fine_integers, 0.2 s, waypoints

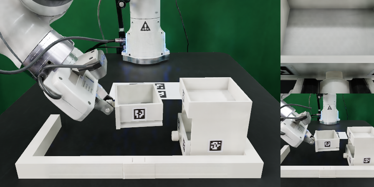R 559 -92 83, -5 72 -70, 100 8 1, 18. Camera 1018 -33 296, -92 1 -39, 2 100 -2
55906,-9243,8315,-16700,-18141,-7182,1804

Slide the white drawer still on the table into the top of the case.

57156,-8394,8425,-17930,-17117,-7532,0
